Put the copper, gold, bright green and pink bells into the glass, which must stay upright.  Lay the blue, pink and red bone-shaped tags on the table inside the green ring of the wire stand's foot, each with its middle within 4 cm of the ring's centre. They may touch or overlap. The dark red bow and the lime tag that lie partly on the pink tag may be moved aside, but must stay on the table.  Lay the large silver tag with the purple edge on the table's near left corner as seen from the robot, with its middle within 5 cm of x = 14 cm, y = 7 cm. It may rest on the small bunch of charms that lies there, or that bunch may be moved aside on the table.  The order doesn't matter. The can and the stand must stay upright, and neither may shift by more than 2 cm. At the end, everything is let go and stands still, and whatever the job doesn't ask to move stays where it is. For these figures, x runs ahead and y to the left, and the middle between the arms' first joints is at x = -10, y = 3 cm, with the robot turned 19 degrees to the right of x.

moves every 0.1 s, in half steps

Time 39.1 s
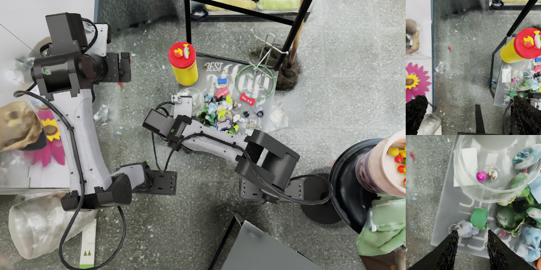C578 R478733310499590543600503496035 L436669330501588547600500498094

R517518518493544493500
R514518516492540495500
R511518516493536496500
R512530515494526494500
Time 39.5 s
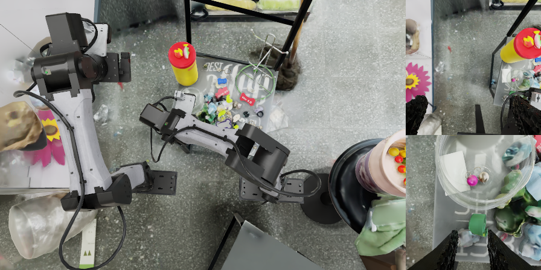C578 R479735312506591541598502480035 L436669330501588547600500498094

R515540510494516494500
R515540507495508492500
R513538506496506495500
R511540505496506495500
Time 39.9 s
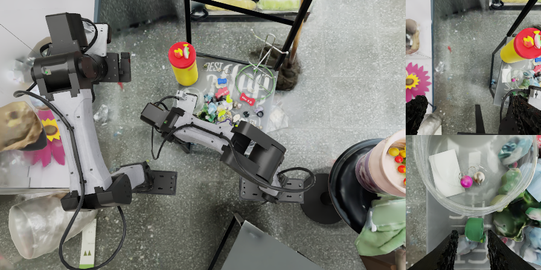C578 R480738313509591539597500477035 L436669330501588547600500498094

R509538504496504495500
R508538503496504495500
R508538503498504496500
R509536501496504495500
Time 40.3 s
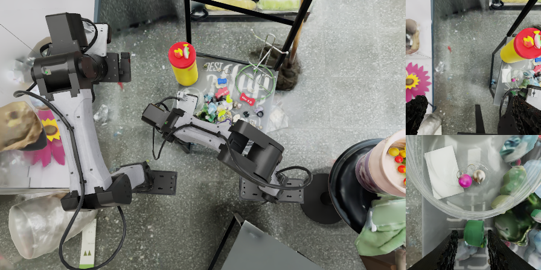C578 R480740313509591539597500477035 L436669330501588547600500498094

R505530496498504496500
R500526493498504496500
R500524493498506496500
R505522496498506496500
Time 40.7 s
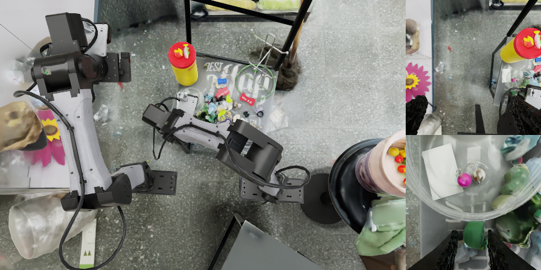C578 R480741313509591539597500476035 L436669330501588547600500498094

R505522496498506496500
R502520497498504496500
R505520496498504496500
R505520496498504496500
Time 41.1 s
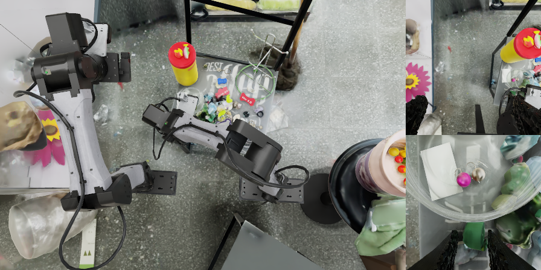C578 R480742313510591539597500475035 L436669330501588547600500498094

R504518498
R502512497
R501506498
hold
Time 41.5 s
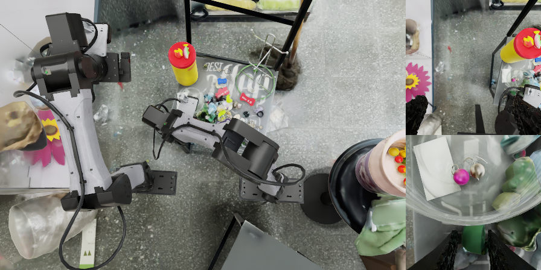C578 R480744313511592539597500474035 L436669330501588547600500498094

hold
hold
R500500500500500500495
R500500500500500500495
R500500500500500500495
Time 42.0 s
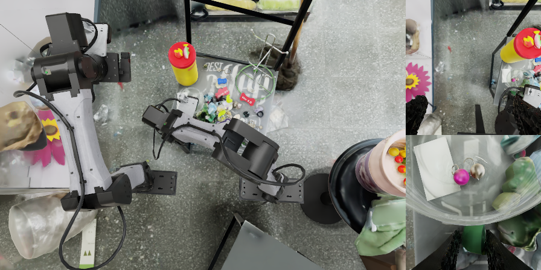C578 R480744313511592539597500474030 L436669330501588547600500498094

R500500500500500500495
R501500498500500500495
R500500500500500500495
R500500500500500500495
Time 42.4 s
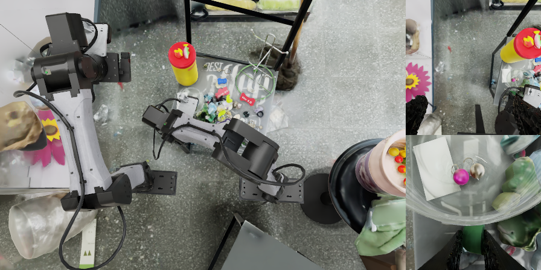C578 R480744313511592539597500474024 L436669330501588547600500498094

R500500500500500500495
R500500500500500500495
R500500500500500500495
R500500500500500500495
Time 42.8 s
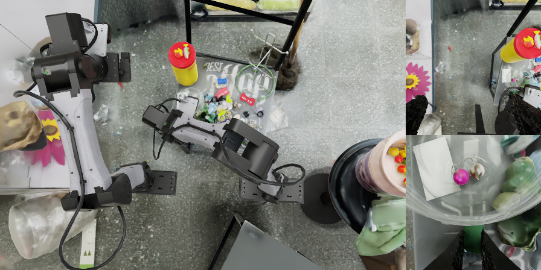C578 R480744313511592539597500474019 L436669330501588547600500498094

R500500500500500500495
R500500500500500500495
R500500500500500500495
R500500500500500500495
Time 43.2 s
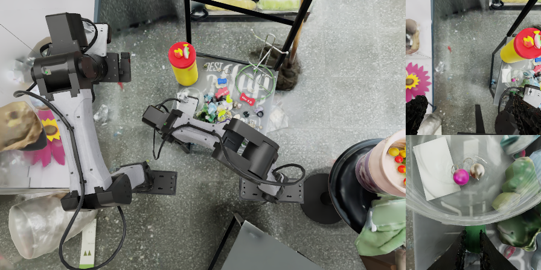C578 R480744313511592539597500474016 L436669330501588547600500498094

R500500500500500500495
R500500500500500500508
hold
hold
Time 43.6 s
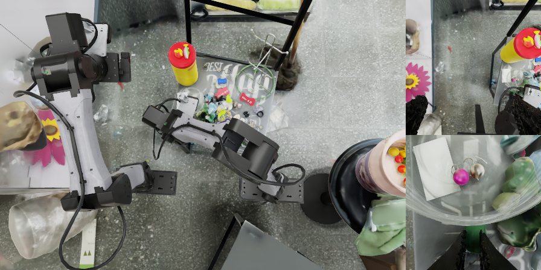C578 R480744313511592539597500474015 L436669330501588547600500498094

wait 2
R500472496497492501500
R501444491497484501500
R507430490496478502500
R511418490495476504500
R511426498497470508500
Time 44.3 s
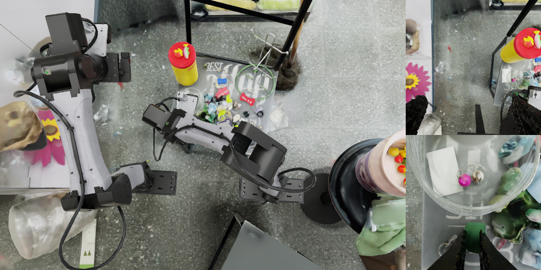C578 R481737313507591541598500481015 L436669330501588547600500498094

R516446501497464508500
R523466501497456505500
R521474504497454508500
R510474507498450511500
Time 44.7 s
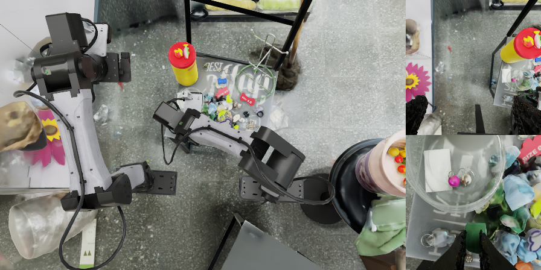C578 R488735312504592540600497498015 L436669330501588547600500498094

R503472507499448513500
R499472509500446514500
R500474507500446514500
R496478507503454514500
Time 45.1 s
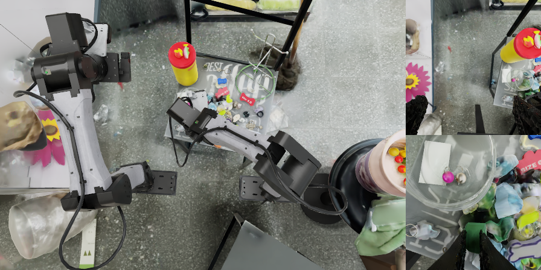C578 R492735313496592538598497518015 L436669330501588547600500498094

R490480505503462514500
R482488505500472514500
R480492506500480514500
R480492506500486514500
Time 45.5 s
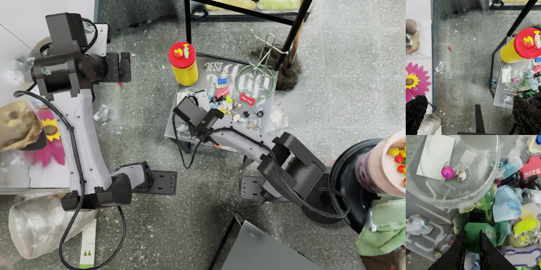C578 R494736313493592537596496528015 L436669330501588547600500498094

R479496503500490512500
R480498501500492512500
R482502502498492511500
R484506499497492508500
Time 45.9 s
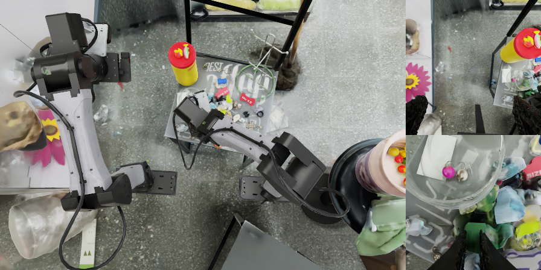C578 R493737313492592538596497529015 L436669330501588547600500498094

R483502501500492507500
R483500501500494507500
R484498502500494507500
R486496503500496507500
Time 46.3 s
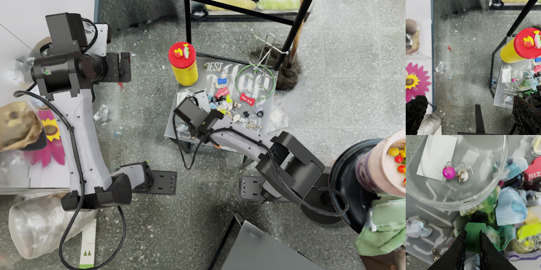C578 R493737313491592538596497529015 L436669330501588547600500498094

R487498501498496506500
R487498501498496506500
R490498501500496504500
R491498499500496504500
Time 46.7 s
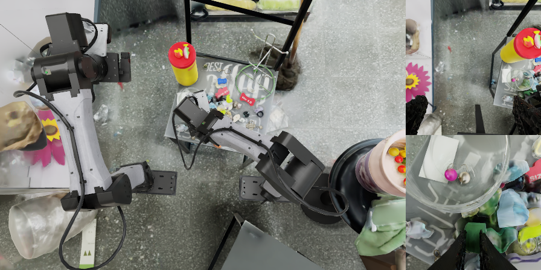C578 R492737314490592539596498529015 L436669330501588547600500498094

R492498497498496503500
R494498498
R497498498
hold
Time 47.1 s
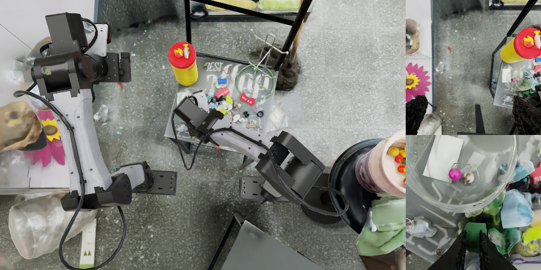C578 R492737313489592538595499531015 L436669330501588547600500498094

hold
hold
hold
R499498502500500500514
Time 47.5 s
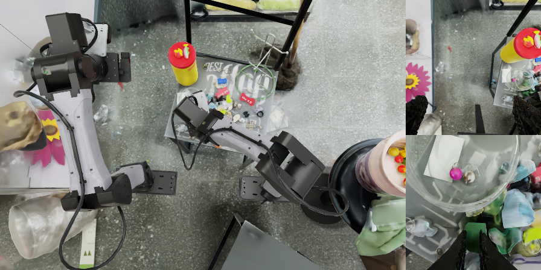C578 R492737313488592537595499531018 L436669330501588547600500498094

R499498502500500500508
hold
hold
hold
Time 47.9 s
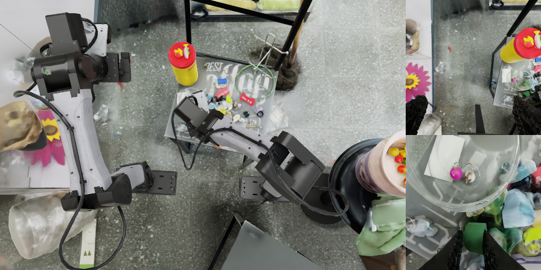C578 R491737313488592537595500531024 L436669330501588547600500498094

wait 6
R503460495502500501500
R507422490503500502500
R513418494506494506500
R519428500509490513500
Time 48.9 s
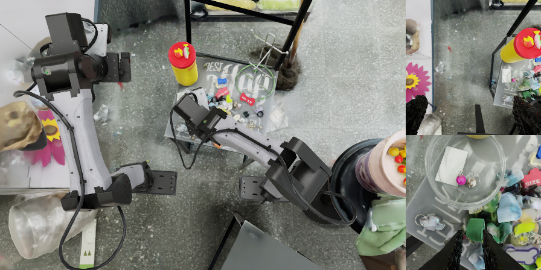C578 R491729314485591539595501533024 L436669330501588547600500498094

R533454519513484513500
R542470539517480514500
R545492555518478512500
R535498568522476514500
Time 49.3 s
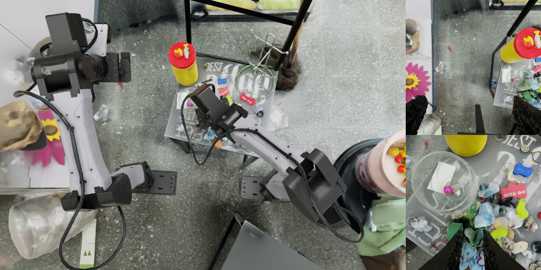C578 R499725320480588543593503537024 L436669330501588547600500498094

R518500564522476514500
R502492570525478516500
R489488579529480518500
R486490591529482521500
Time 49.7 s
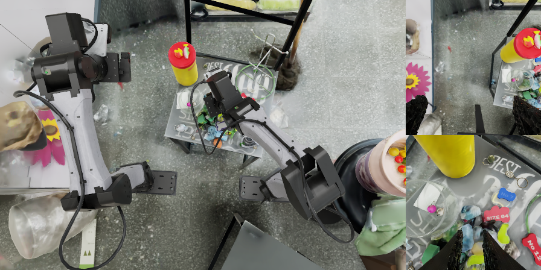C578 R503725332472582550590504544024 L436669330501588547600500498094

R481496595527482520500
R473494597529482521500
R464486600532482521500
R461482608535482523500
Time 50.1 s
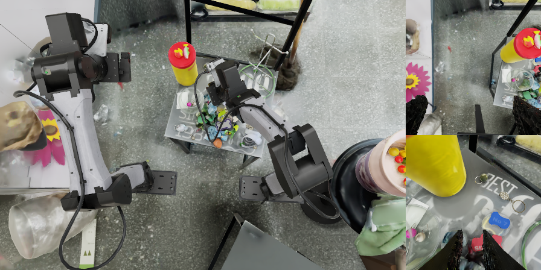C578 R502730344465577553587506549024 L436669330501588547600500498094

R463480609537482524500
R466484600533484523500
R471494579526486519500
R474494562521488516500
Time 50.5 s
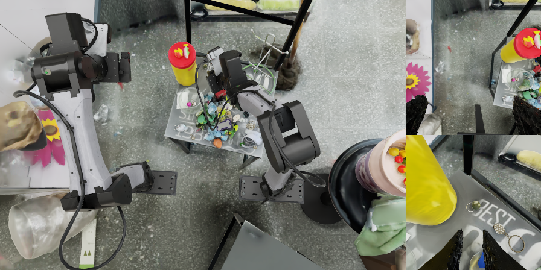C578 R500735356458571557584507553024 L436669330501588547600500498094

R479496548516492513500
R484496540512494510500
R486494533513496509500
R489494528512496508500
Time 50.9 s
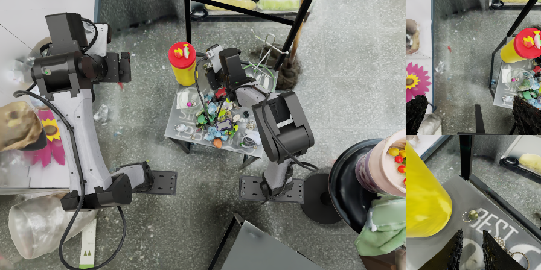C578 R499738360456570557583507555024 L436669330501588547600500498094

R491494521510496507500
R492494516507498507500
R494496513507498507500
R495498508506498506500
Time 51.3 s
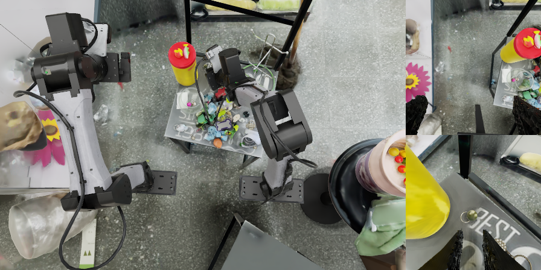C578 R499739360456570557583507555024 L436669330501588547600500498094

R495496508506500506500
R495494508507500507500
R495492508507500507500
R495492508506500506500
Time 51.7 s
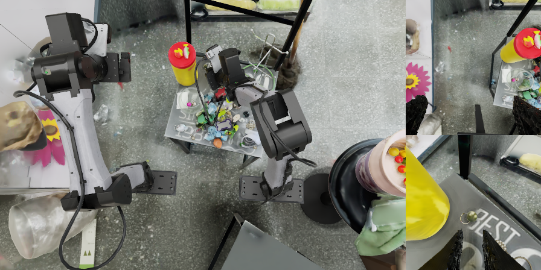C578 R499739361456569557583507555024 L436669330501588547600500498094

R496494507506498506500
R496494507506500506500
R497496505504500505500
hold
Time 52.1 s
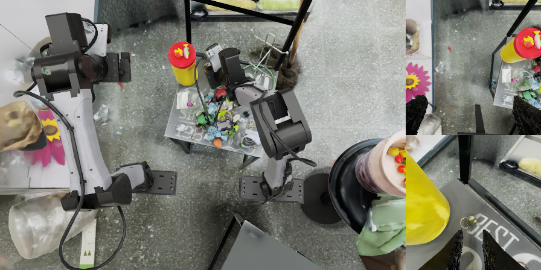C578 R498738362455567559583507555024 L436669330501588547600500498094

hold
R500506496
R502506494
R502506494
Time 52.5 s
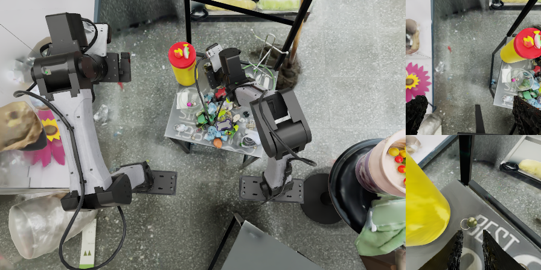C578 R498738362454567559583507556024 L436669330501588547600500498094

R502504497
R502504497
R502502497
hold
hold
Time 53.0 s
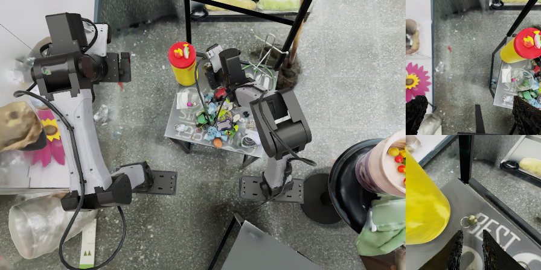C578 R498739361455567559583508555024 L436669330501588547600500498094

hold
R491504506
R481508511
R475512520500502500500
R470506531503504499500
R470496535507504500500
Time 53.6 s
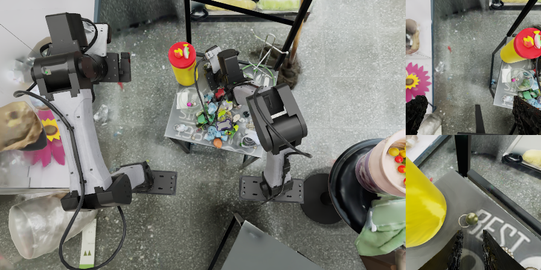C578 R497744362455570556583510554024 L436669330501588547600500498094

R472494536510504499500
R482490529510504499500
R489494524508504498500
R494500517507504497500
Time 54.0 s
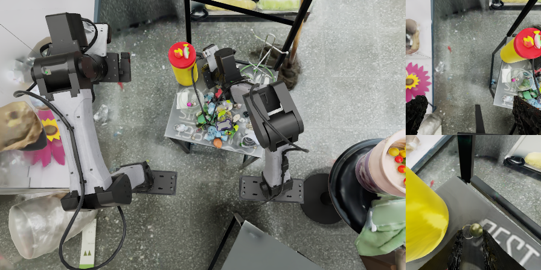C578 R495744364454568557583511554024 L436669330501588547600500498094

R494506513505504496500
R495506511503504495500
R499502513503500495500
R501498517505498496500
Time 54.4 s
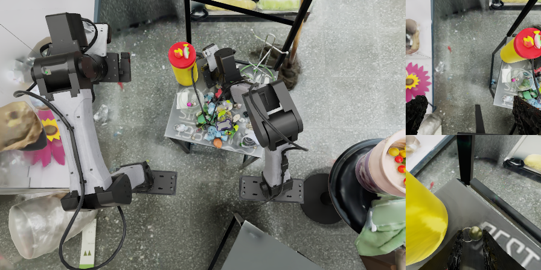C578 R495744364454567558583511554024 L436669330501588547600500498094

R501498517505498496500
R499498513505498496500
R497500512505498496500
R497500512503498495500
R497500512503498495500
R498500511503498495500
R499498509503498495500
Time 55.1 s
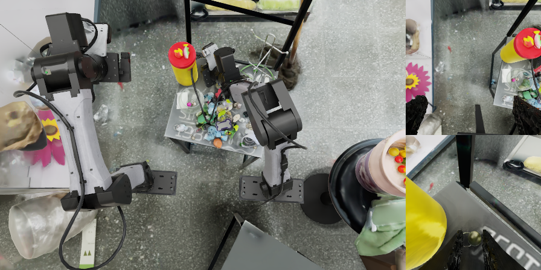C578 R494744366453567558583510555024 L436669330501588547600500498094

R500500504
hold
hold
hold
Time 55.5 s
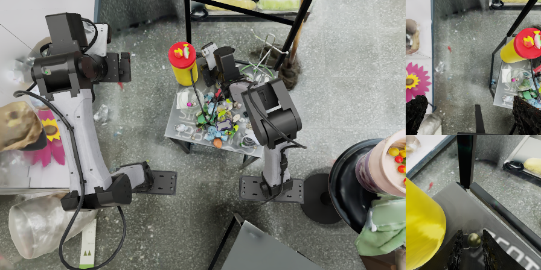C578 R494744366453567558582509556024 L436669330501588547600500498094

hold
R502498501500502500495
R502498501500502500495
R502498501500502500495
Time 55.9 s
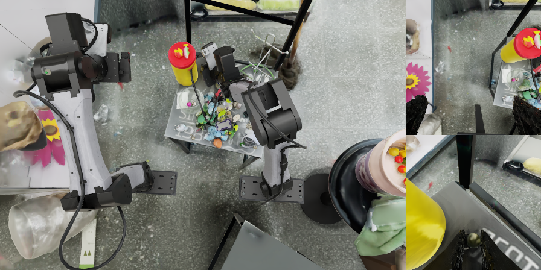C578 R494744366454567558583508556019 L436669330501588547600500498094

R502498501500500500495
R502498501500500500495
R500498500500500500495
R498498499500500500495
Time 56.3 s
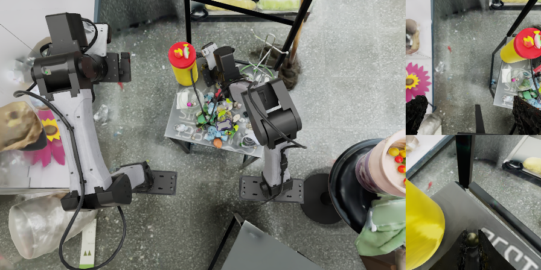C578 R494744366454567558583508556014 L436669330501588547600500498094

R500498500500500500495
R500498500500500500495
R500498500500500500495
R500498500500500500508
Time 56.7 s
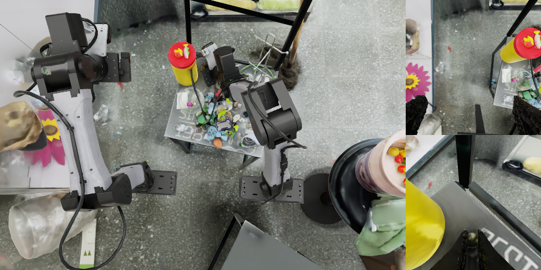C578 R494744366454567558583508556013 L436669330501588547600500498094

hold
hold
hold
R517478473497500498506
R535456446493500493500
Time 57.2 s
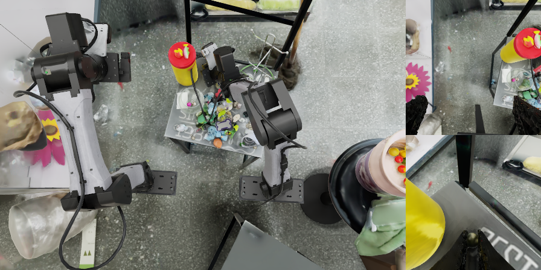C578 R495744365455568557583508556013 L436669330501588547600500498094

R541446422490498486500
R542436417492498483500
R539450425493498481500
R531454415487492475500
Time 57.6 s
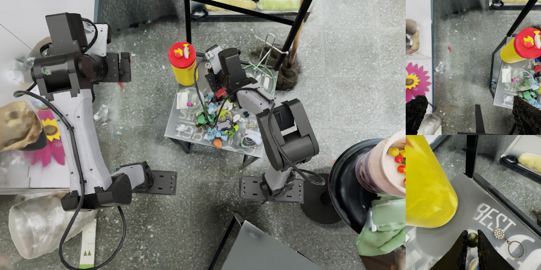C578 R500733355459573555583505556013 L436669330501588547600500498094

R523448405482484472500
R506448399477476469500
R493448405475472469500
R486464415470470466500
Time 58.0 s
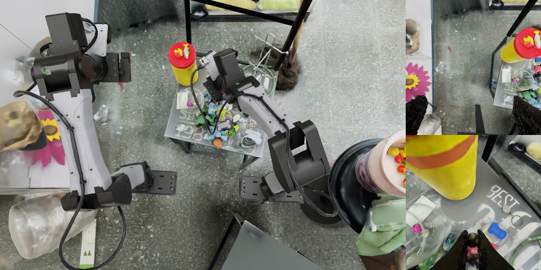C578 R499724343464583543577500564013 L436669330501588547600500498094

R486482415465472463500
R487482413466472461500
R486484415466472461500
R485490416465470458500
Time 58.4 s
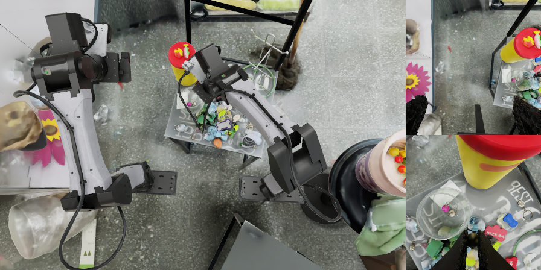C578 R493717334471592528566498575013 L436669330501588547600500498094

R484492418467470455500
R487498432469468456500
R491502447472468455500
R494528477477472461500
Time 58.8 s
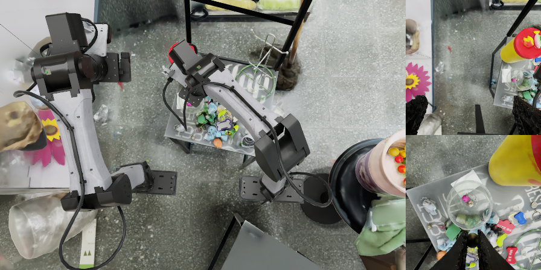C578 R486714328484598515552496585013 L436669330501588547600500498094

R492550497483476468500
R497568501489484476500
R501568498491490485500
R501558498497494491500
